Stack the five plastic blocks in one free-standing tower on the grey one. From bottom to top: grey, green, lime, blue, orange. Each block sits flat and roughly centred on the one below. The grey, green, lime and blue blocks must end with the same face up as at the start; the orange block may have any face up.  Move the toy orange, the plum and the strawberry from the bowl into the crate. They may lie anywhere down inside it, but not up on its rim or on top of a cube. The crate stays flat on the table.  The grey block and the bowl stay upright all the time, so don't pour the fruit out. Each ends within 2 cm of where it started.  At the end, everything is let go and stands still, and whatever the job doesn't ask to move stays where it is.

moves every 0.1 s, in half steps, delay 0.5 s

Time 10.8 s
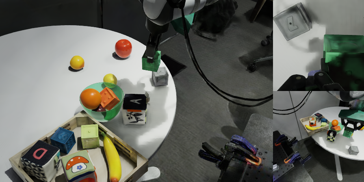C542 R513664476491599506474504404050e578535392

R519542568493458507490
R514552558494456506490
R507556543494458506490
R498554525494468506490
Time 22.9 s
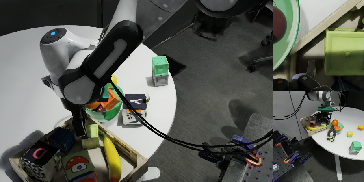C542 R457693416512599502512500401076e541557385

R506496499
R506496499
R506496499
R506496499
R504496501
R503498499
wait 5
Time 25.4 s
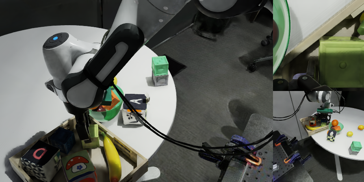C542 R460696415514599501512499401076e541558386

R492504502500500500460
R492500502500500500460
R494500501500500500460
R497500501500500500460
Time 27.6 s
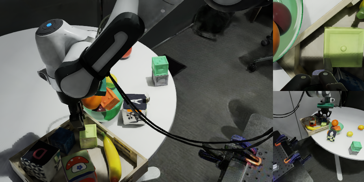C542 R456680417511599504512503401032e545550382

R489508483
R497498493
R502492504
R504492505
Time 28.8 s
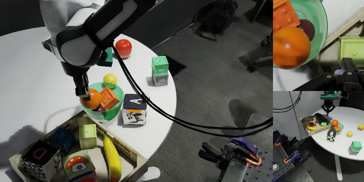C542 R461668425511599505511504401000e550544381

R470568480498500484540
R482570491499500490535
R492568497499502490525
R496558499501502491515
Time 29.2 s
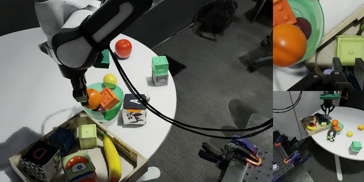C542 R458670421516599504512502401032e547547381

R500548500502502494505
R503538499
R504532501
R503526502
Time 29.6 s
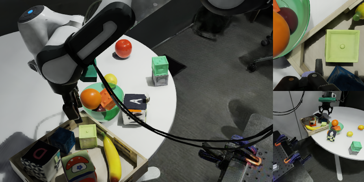C542 R455680417521598503513501401071e540555382

R502524504
R502524504
R502526501
R503526499
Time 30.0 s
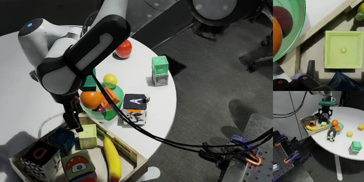C542 R456686417524597503513500401076e538559383

R503520499
R503514499
R502510501
R502506501
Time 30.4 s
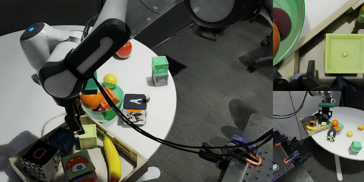C542 R456689417524597503512500401076e537560383

R500506500
R500506500
R501506498
R503506499
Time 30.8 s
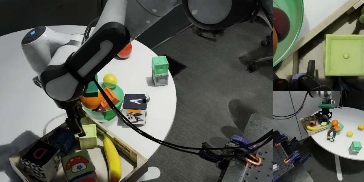C542 R456691417524597503512500401076e537561383

R503504499
hold
hold
hold
hold
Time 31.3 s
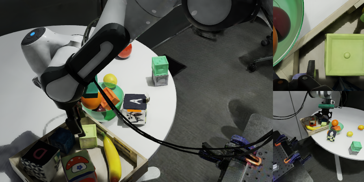C542 R456691417524597504512501401076e537561383

R500508500
R501520503
R503530502
R505538503
R510540499
R511538498
R509526497
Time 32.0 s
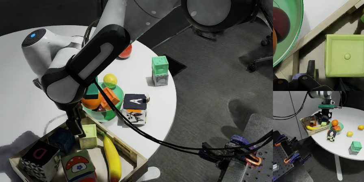C542 R456692417524597504512501401076e536562383

R504514498
R500504500
hold
hold
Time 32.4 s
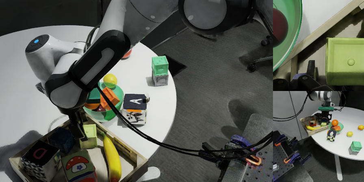C542 R458698417524597504512501401076e536564384

hold
R499498502500500500460
R499498502500500500460
R499498502500500500460
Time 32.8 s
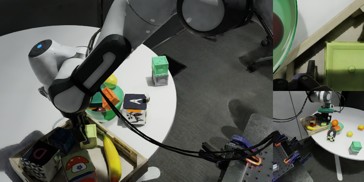C542 R459700417524597504512501401076e535565384

R499498502500500500460
R500498500500500500460
R500498500500500500460
R500500500500500500460
R500500500500500500460
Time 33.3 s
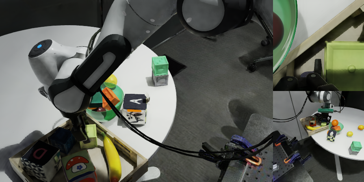C542 R459700417524597504512501401054e535565384

hold
hold
hold
hold
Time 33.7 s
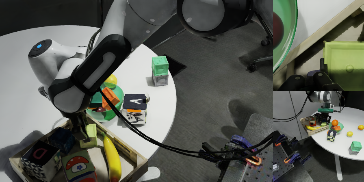C542 R459700417524597504512501401051e535564384

R507480497
R514460493
R516424491
R519392489
R526360493
R532340495
R551348517492498497490
R570364539491498496490
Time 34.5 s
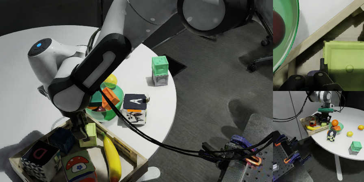C542 R458697417523597505513502401051e537562383

R582406554489496498490
R583442560489496498490
R580468556488496499490
R561484531488496499490
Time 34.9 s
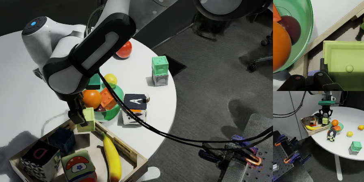C542 R458677420523597508512505401051e542553381

R555490529490496501490
R552490534490496501490
R555490547492496502490
R545490537492496502490
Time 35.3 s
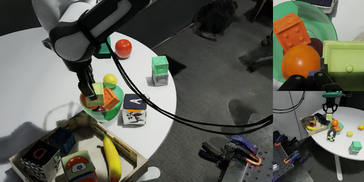C542 R468665433524597508513505401051e549545382

R550490541492496504490
R550492543492496504490
R558492550492496504490
R548492537492496504490
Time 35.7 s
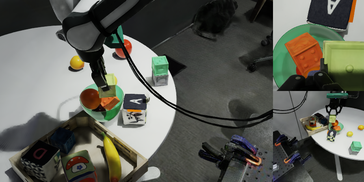C542 R476665441526596507513504401051e552544384

R548492539492496504490
R550492541492494504490
R554492548492494504490
R543492536494496506490
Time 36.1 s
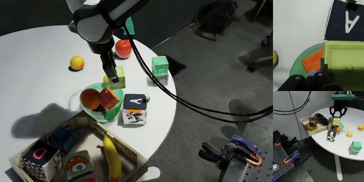C542 R483664451526596507513503401051e555544387

R544492542494496506490
R547492545494496506490
R551492553492494504490
R540492541492496504490
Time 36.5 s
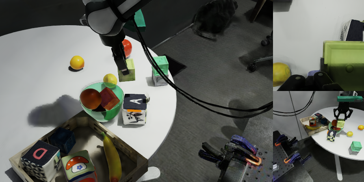C542 R491664460526596506514503401051e557544389

R538492547494496506490
R538496552494496506490
R541498561494494506490
R531502552494496506490
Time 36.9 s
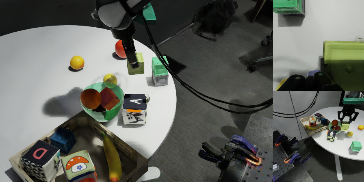C542 R499664469526596506514503401051e560544392

R532510557494496506490
R528516559494496506490
R528522562494494506490
R526522558494494506490
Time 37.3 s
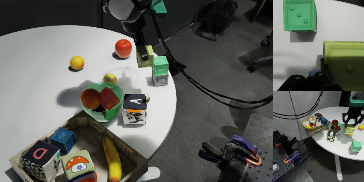C542 R507662477526596507514503401051e562544394

R512518539494496506490
R506524528494496506490
R499528519494496506490
R501532517494496506490
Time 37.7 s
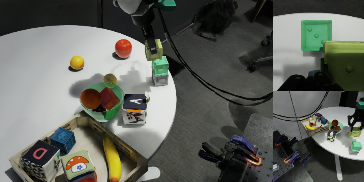C542 R514662486526596507515503401051e564545397

R501532517494496506490
R502528516494496506490
R500526514494496506490
R500522514494496506490
